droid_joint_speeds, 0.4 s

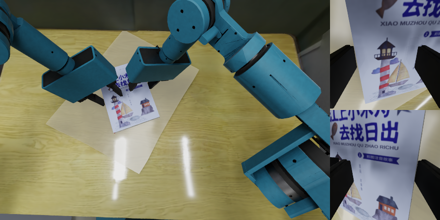R joints 147 -103 39 55 59 -82 -150, 493 3 36, -9 50 -86, 33 -80 -50, 60. L joints -122 -94 142 -91 -38 100 -85, 454 96 38, -9 -31 -95, 39 -88 25, 57. Camera 281 -75 508, 27 1 -96, 2 -100 0

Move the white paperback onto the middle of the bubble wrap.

[0.08, 0.10, -0.12, 0.14, 0.18, 0.00, 0.09, 0.10, -0.05, 0.01, -0.03, -0.11, -0.08, 0.10, -0.05, 0.00]
